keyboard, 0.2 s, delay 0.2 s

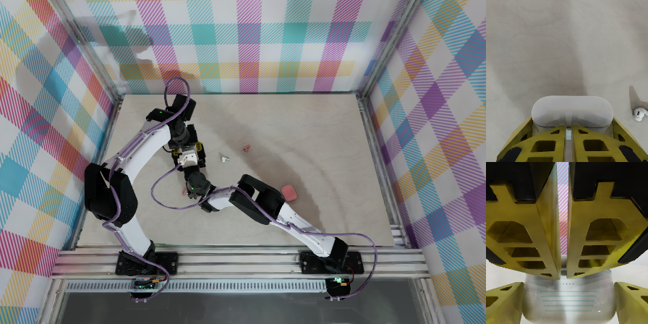R -216 818 545, -22 -19 96, 98 -2 22, 59. L -220 790 546, -7 91 40, 98 -2 22, 3. Camera 942, -1 87 50, 100 1 0

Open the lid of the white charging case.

R> f1 w1 x41 L> a1 r1 w5 x1
